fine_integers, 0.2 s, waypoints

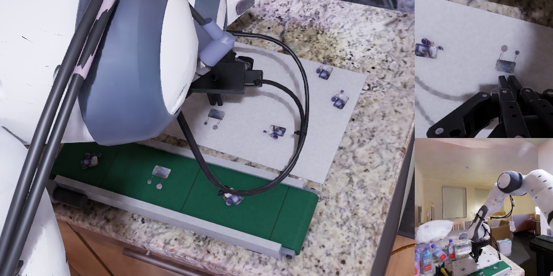R 589 -24 29, 0 0 -100, 8 100 0, 8. Camera 9 -204 863, 51 19 -84, 10 -98 -16
58871,-2427,2919,1312,31384,-9,775

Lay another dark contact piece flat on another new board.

58472,-2465,2519,1169,31347,17,0
